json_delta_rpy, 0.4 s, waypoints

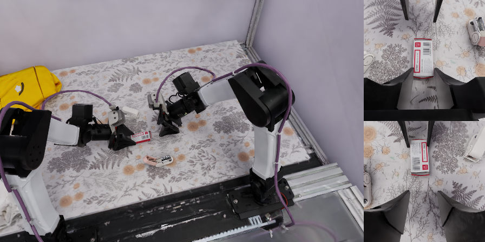R 320 -46 41, 4 83 -56, 100 -3 3, 51. L 315 61 24, 2 -93 -36, -100 -2 1, 37. Camera -194 5 795, 56 -15 -81, -25 -97 0

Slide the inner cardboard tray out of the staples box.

{"right": {"position": {"x": -4.6, "y": 1.5, "z": -3.7}, "rotation": {"roll": 1.3, "pitch": 2.2, "yaw": 2.7}, "grip": 0.54}, "left": {"rotation": {"roll": 0.0, "pitch": 0.4, "yaw": 0.4}, "grip": 0.37}}
